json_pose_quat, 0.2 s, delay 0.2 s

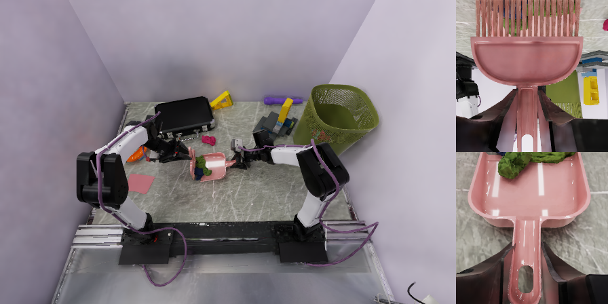R 300 -37 53, 1 89 -45, 100 1 4, 26. L 298 155 130, 0 -58 -81, 100 -1 1, 22. Camera -122 7 858, 52 -3 -86, -2 -100 2
{"right": {"position": [0.300, -0.037, 0.053], "rotation": [0.360, -0.594, -0.612, -0.379], "gripper": 0.026}, "left": {"position": [0.298, 0.155, 0.130], "rotation": [0.218, 0.679, 0.668, -0.213], "gripper": 0.022}}

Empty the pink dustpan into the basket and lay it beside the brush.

{"right": {"gripper": 0.000}, "left": {"position": [0.302, 0.101, 0.132], "rotation": [0.238, 0.661, 0.675, -0.226], "gripper": 0.000}}
